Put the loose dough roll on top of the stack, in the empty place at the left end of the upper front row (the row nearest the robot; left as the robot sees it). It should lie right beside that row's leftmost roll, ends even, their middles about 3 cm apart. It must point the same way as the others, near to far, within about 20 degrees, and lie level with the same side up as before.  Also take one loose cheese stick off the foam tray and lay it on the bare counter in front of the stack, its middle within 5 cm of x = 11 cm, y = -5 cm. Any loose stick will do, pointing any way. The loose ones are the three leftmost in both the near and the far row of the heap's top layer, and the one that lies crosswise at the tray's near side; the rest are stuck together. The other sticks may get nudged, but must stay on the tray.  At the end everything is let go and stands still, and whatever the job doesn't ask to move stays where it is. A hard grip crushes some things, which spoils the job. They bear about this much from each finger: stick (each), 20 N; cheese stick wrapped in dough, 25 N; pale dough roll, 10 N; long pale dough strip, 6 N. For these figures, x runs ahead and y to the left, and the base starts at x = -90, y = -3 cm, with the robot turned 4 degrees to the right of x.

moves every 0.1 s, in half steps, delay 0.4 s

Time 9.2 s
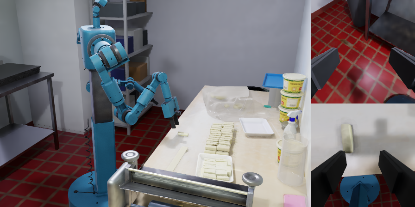C520 R533700704527596489461500408046e465681693 L499737912568570525533502406072e375685873 E500537

hold
hold
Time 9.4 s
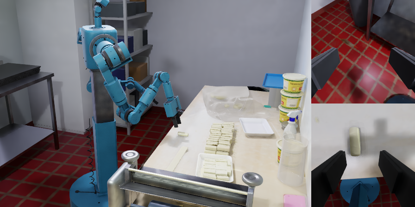C520 R536700707527596489462500407046e468681695 L499737915567570526534502406072e375685874 E500537

hold
hold
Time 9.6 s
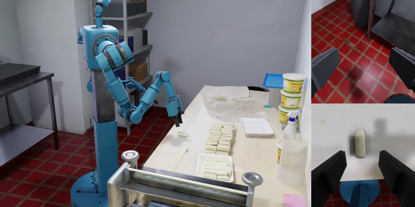C520 R537700708527596489463500407046e469681696 L499737916567570526535502406072e375685874 E500537

E271557
E271557
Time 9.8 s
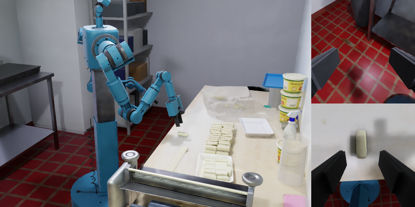C520 R537700709527596490463500407046e470681696 L499737916567570526535502406072e375685874 E500537

E312523
E382501
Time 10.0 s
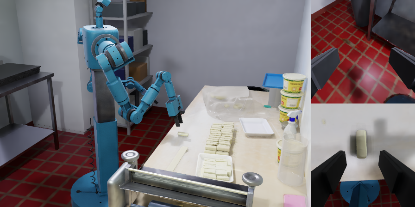C520 R537700709527596490463500407046e470681696 L499737916567570526535502406072e375685874 E496541

E454501
E492501
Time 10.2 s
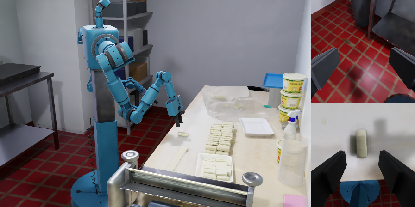C520 R537700709527596490463500407046e470681696 L499737916567570526535502406072e375685874 E477546

hold
hold
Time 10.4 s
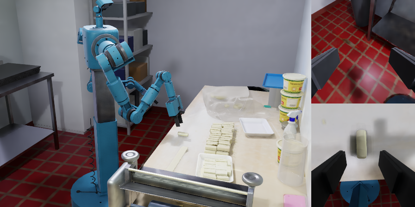C520 R537700709527596490463500407046e470681696 L499737916567570526535502406072e375685874 E459549

R512520497500498500489
R523540493500498500489
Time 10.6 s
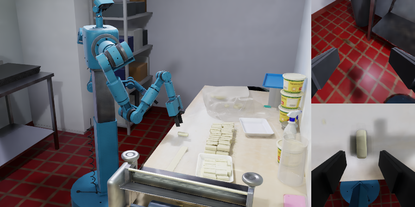C520 R537700709527596490463500407046e470681696 L499737916567570526535502406072e375685874 E454549

R523544492500498500494
R520538491
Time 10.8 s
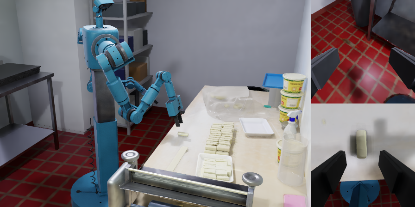C520 R537700709527596490463500407046e470681696 L499737916567570526535502406072e375685874 E454549

R510522493e504502476
R501506497e508500483
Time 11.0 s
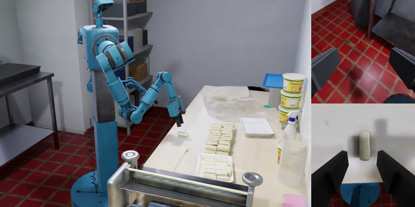C520 R540703709528596490464501407037e469681695 L498737916567570526535502406072e375685874 E454549

hold
hold
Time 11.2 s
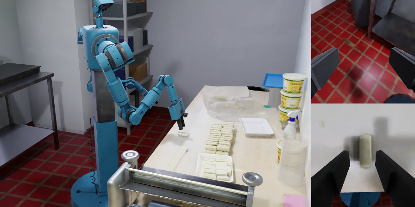C520 R543707709528595491465501406036e468682692 L498737916567570526535502406072e375685874 E454549

hold
R501518497
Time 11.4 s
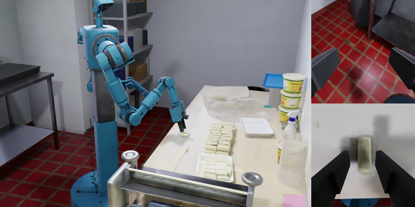C520 R543708708528596490465501406036e468682691 L499737916567570526535502406072e375685874 E454549

R502536495
R497538495
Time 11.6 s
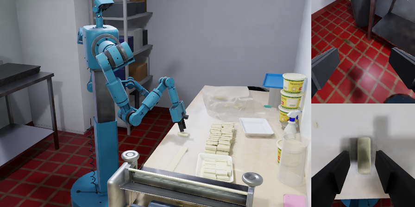C520 R543708708528596490465501406036e468682690 L499737916567570526535502406072e375685874 E454549

R496532497
R497516499498498501486
R499504498498498501486e506500489
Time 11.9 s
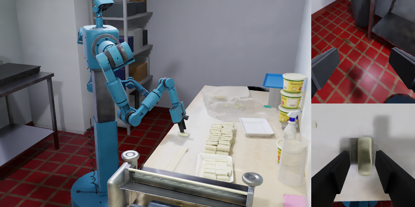C520 R543711708528595491465501406036e467682689 L498737916567570526535502406072e375685874 E454549

R502500499500500500493e507500490
hold
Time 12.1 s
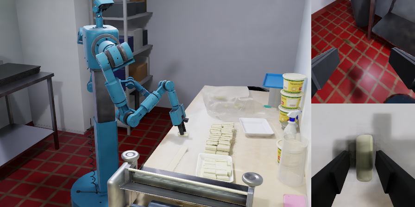C520 R543715708528595491465501406036e465683688 L498737916567570526535502406072e375685874 E454549

hold
hold
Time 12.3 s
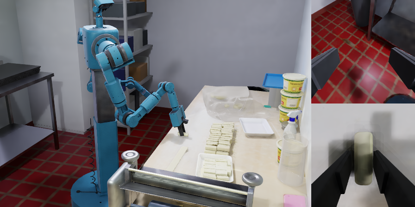C520 R543716707528596490465501406024e465683687 L498737916567570526535502406072e375685874 E454549

R500484500
R500466500
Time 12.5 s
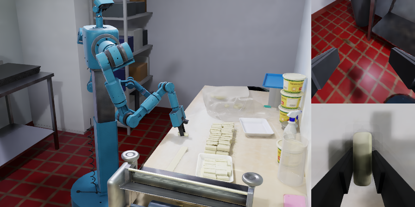C520 R543716707528596490465501406023e465683687 L498737916567570526535502406072e375685874 E454549

R501446502
R501432502
R504446503
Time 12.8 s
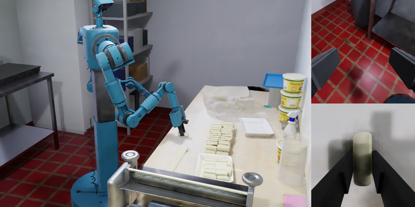C520 R542715707527596490465500406023e466683687 L498737916567570526535502406072e375685874 E454549

R505464502
R503482501
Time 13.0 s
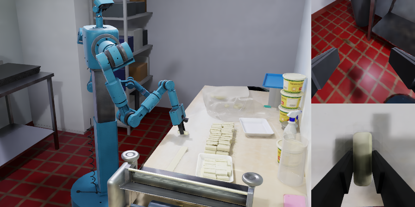C520 R542709706527596489465500406023e469682688 L498737916567570526535502406072e375685874 E454549

R503494501
hold
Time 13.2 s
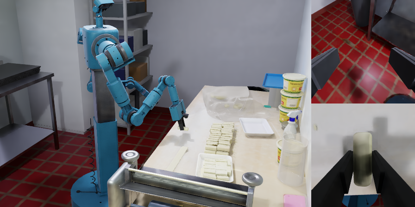C520 R543703706528595489465500406023e472681690 L498737916567570526535502406072e375685874 E454549

hold
R515496508
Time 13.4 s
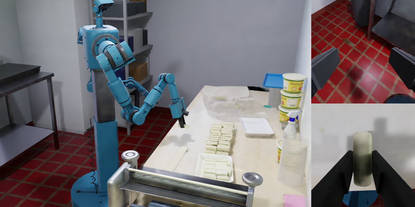C520 R543701706528595489465500407023e474680690 L498737916567570526535502406072e375685874 E454549

R529490515
R561484531500496500500
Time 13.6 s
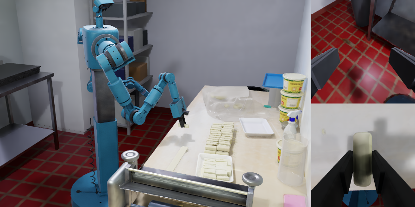C520 R543701706528595489465500406023e475680691 L498737916567570526535502406072e375685874 E454549

R585480544500492500500
R601482550500490500500
R609488553500490500500
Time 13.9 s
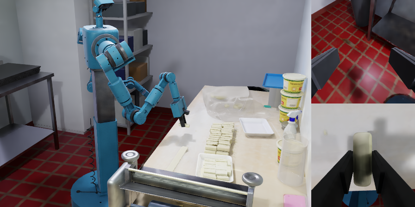C520 R546700708528595489465500406023e478679692 L499737916567570526535502406072e375685874 E454549

R609492555500490500500
R609496555500488500500
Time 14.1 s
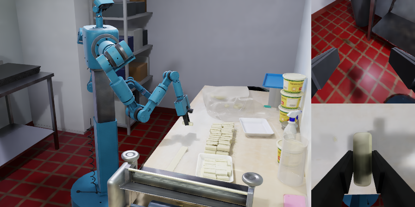C520 R554698713528596490468500405023e485676695 L499737916567570526535502406072e375685874 E454549

R609502553500490500500e573444514
R606506552499490498500e569438516
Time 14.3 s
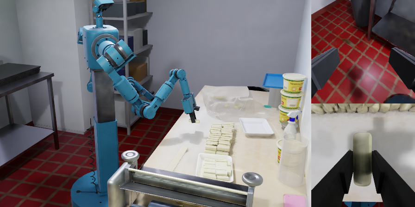C520 R566697719528596491472500404023e493671698 L499737916567570526535502406072e375685874 E454549

R588512543499492498500
R572516535
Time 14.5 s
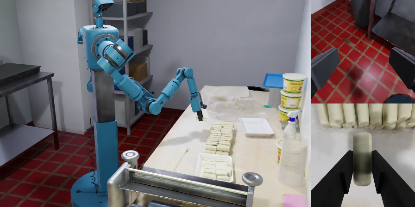C520 R577697725528596493477500403023e501666701 L499737916567570526535502406072e375685874 E454549

R549514524500498500500
R531510514
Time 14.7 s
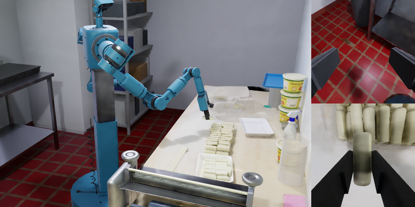C520 R589698732529596495480500402023e508660703 L499737916567570526535502406072e375685874 E454549

R514506507
hold
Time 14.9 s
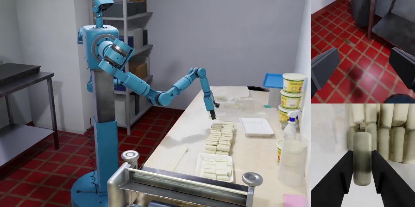C520 R597700734529595495481500402023e513655705 L498737916567570526535502406072e375685874 E454549

hold
hold
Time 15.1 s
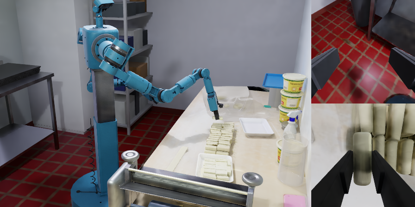C520 R600702736529595495482500402023e515652706 L498737916567570526535502406072e375685874 E454549

R494520501500498500500
R490540502
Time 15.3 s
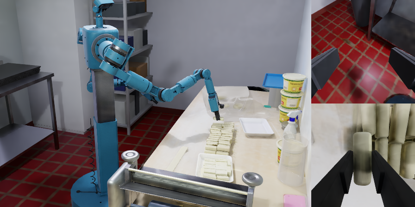C520 R601702736529595495482500402023e515651706 L498737916567570526535502406072e375685874 E454549

R492542502
R496536500
R497518499
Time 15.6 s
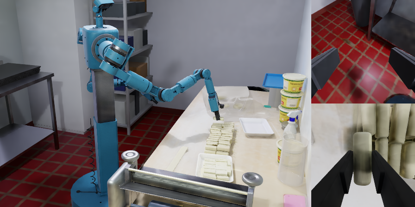C520 R601702737530595495483501401023e515652706 L498737916567570526535502406072e375685874 E454549

R499506498
hold
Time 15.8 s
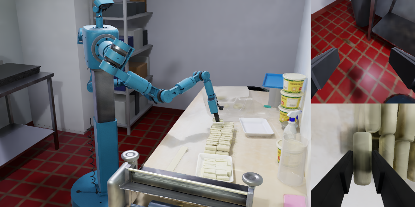C520 R600707737529595496484501401023e514654706 L498737916567570526535502406072e375685874 E454549

hold
R502500495
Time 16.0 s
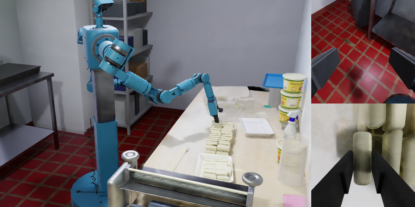C520 R599710737529596496484500401023e513654706 L498737916567570526535502406072e375685874 E454549

R505502491
R506502493500500500505
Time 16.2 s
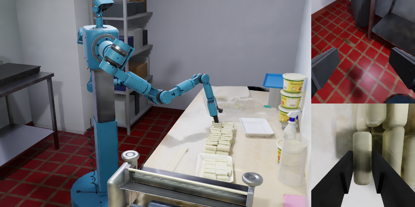C520 R599710737529596496484500401023e513654706 L498737916567570526535502406072e375685874 E454549

R503500497500498500505
hold
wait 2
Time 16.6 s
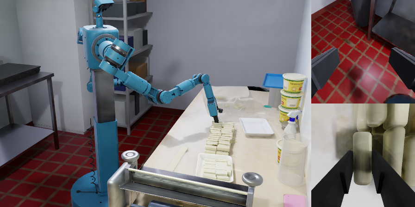C520 R600710737529596496484500401025e513654706 L498737916567570526535502406072e375685874 E454549

hold
R500488500
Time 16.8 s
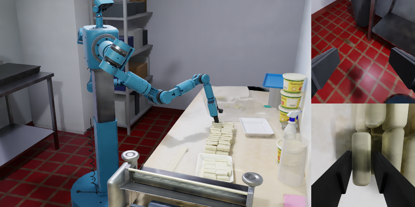C520 R600710737529595496485500401027e513654706 L498737916567570526535502406072e375685874 E454549

R500474500
R500442496500502500500
R499412489
R494426443503516503537
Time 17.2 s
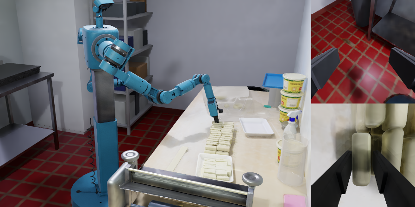C520 R600709737529595496485500401027e513654706 L498737916567570526535502406072e375685874 E454549

R488450398506532504537
R484478375509542505525
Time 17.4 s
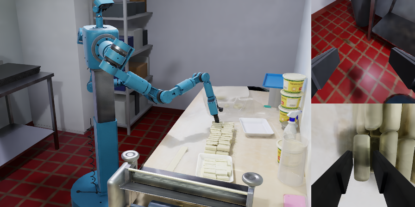C520 R599704736529596495484499401027e514653706 L498737916567570526535502406072e375685874 E454549

R483496371510548507509
R481502368508552507500
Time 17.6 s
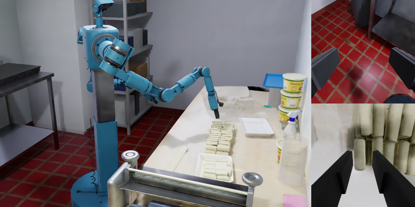C520 R599694732528596495480501402040e516652704 L498737917567570527536502407072e375685874 E454549

R483500367510556507500
R482500370510558508500
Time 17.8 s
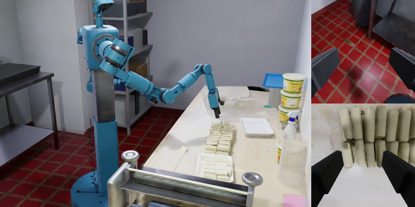C520 R598692720525597494466503406064e517653699 L498737917567570527536502407072e375685874 E454549

R483500371510560508500
R483500371510560508500
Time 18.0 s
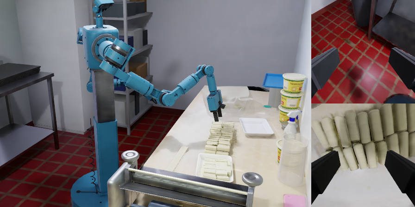C520 R595692706521597492448505415064e517655693 L498737917567570527536502407072e375685874 E454549

R482500370510560508500
R481502368510558508500
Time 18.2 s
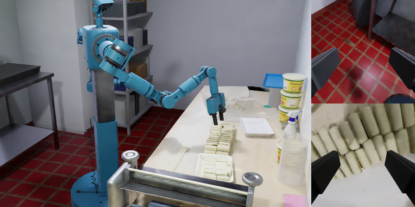C520 R593692692516598492430506429064e518655687 L498737917567570527536502407072e375685874 E454549

R481504368510554508500
R482512370510548507500
